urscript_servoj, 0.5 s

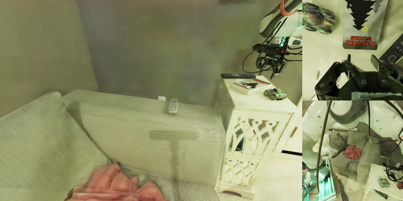R joints -21 50 -25 -81 23 128 51, 555 -471 56, 0 -1 -100, 98 -21 0, 61. Camera 288 502 391, 71 -48 -51, -58 -81 -5
servoj([-0.3726, 0.8734, -0.4305, -1.4201, 0.4023, 2.2398, 0.8979])
rq_move(77)

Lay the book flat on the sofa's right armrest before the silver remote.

servoj([-0.3904, 0.9178, -0.4317, -1.3440, 0.4102, 2.1988, 0.9454])
rq_move(75)
